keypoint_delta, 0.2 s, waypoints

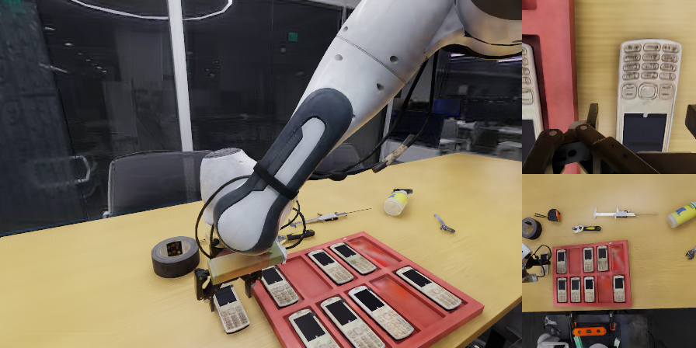R -68 452 451, 1 100 -1, -90 1 -43, 79. Camera 473, 0 31 95, 100 0 0

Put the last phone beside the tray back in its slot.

R497502501501501501493499497
